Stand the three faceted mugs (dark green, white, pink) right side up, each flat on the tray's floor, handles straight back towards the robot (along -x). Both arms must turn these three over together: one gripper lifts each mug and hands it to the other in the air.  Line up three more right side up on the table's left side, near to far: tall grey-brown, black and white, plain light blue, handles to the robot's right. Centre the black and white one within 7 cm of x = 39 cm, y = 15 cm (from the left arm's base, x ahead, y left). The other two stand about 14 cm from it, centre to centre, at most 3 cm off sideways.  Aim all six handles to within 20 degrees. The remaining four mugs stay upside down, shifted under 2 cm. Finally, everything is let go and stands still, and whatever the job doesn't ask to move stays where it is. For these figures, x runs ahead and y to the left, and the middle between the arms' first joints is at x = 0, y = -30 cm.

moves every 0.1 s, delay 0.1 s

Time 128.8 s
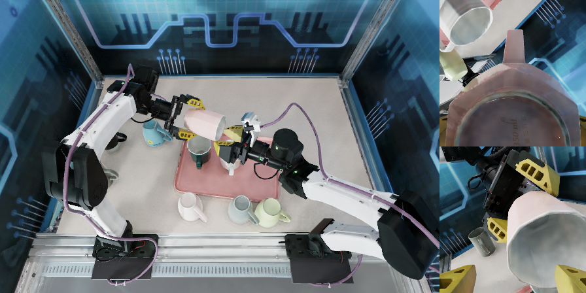C560 R497642346409504541540533586061 L482649356592538492532439572077

R481496506504497500500
R486498504503498500500
R488498504503499500500
R489498503503499500500
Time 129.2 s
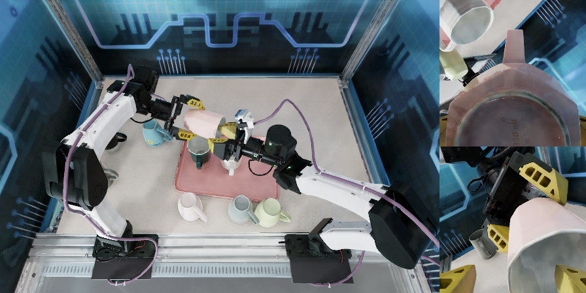C560 R492641348408504539538532587061 L482649356592538492532439572077

R488499504
R489500504
R489500505
R489500505
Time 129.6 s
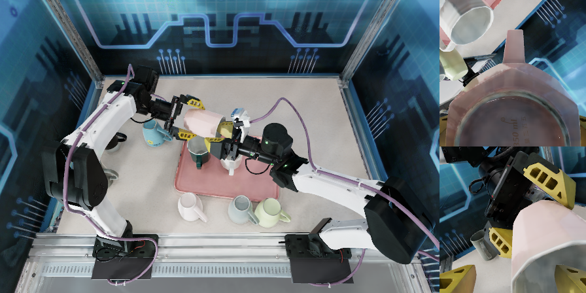C560 R490641348407504538537532587061 L482649356592538492532439572077

R491500506
R494500505503501500500
R496500504503501500500
R496500503503501500500
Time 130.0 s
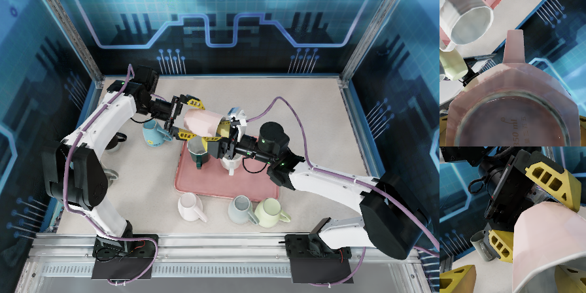C560 R488641349407504537536532588061 L482649356592538492532439572077

R496500503
R496500503502501500460
R497500503502501500460
R499499502501501500460
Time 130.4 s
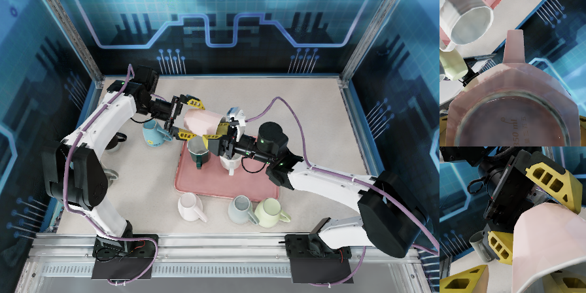C560 R487641349407503538537531588031 L482649356592538492532439572077

R499499501501501500479
R500499500501500500494
R500500500500500500495
R500500500500500500495
